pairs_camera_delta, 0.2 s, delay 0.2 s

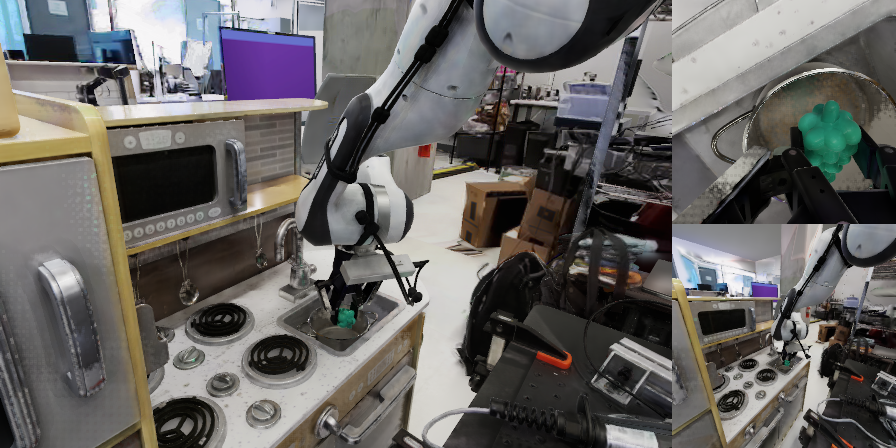R 16 191 830, -11 91 41, -90 8 -42, 41. Camera 492, 4 -93 -36

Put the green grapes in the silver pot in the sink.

position x=-8 y=+30 z=+20 rotation rx=+0.9 ry=+0.7 rz=+1.1 grip=-40
